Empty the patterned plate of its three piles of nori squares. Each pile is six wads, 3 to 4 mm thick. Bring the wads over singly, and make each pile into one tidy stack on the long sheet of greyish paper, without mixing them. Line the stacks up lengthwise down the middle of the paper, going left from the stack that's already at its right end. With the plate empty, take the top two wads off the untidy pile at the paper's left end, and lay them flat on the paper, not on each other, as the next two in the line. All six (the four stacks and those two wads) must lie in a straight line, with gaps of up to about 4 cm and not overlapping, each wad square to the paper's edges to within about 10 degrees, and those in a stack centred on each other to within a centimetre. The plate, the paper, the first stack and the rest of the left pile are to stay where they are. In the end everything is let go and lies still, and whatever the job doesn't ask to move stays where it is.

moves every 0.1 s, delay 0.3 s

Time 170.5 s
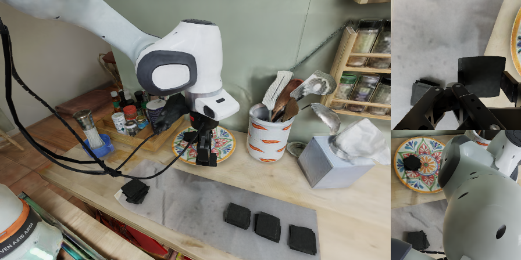C536 R502605341499600499525502597050e404479321

R506565484501511499490
R507560493500507498490
R508547498500503498490
R507535500
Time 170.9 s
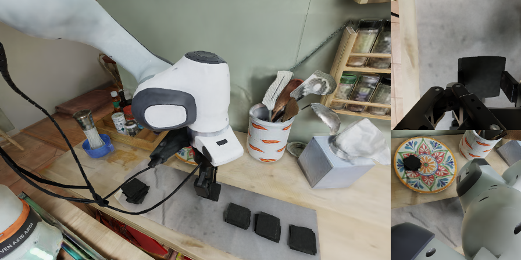C536 R502619330498600500540501592050e409481323

R508523501
R509515501502499498490
R510508501503499498490
R509504501503499498490
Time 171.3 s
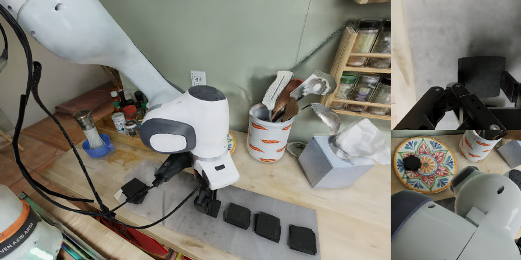C536 R501632330498600498543503590050e416486330

R509503501502499498490
R508502501502499498490
R508503501502499498490
R507503501502499498490
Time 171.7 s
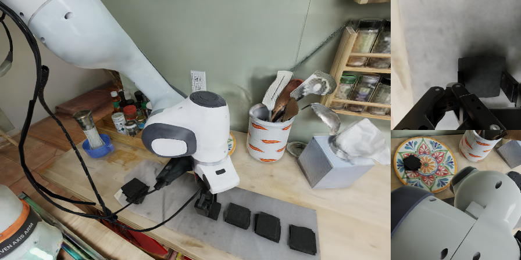C536 R502633329498600498543503590050e418487330

R506503500502499498526
R504502500501499499526
R502501500500500499526
R501500501500500500518
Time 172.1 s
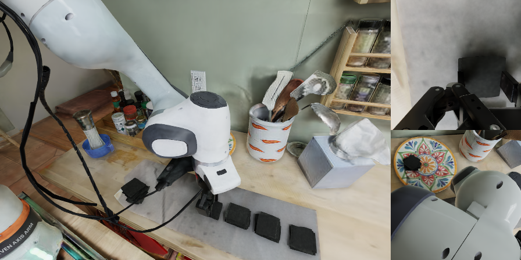C536 R503633330499600500542500591054e418487330

R500500501500500500509
hold
hold
hold
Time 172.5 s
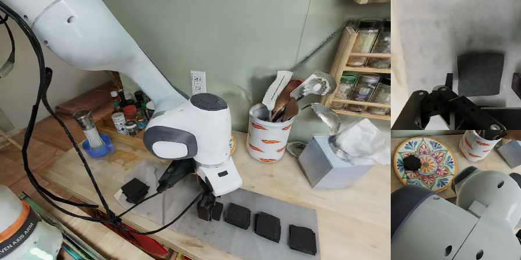C536 R504633330500600500542500591076e419488330

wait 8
R499493500
R499486501
R497473512501497500500
R494460523501495500500
R487458547501490501500
R480460566502486502500
R476469579502481502500
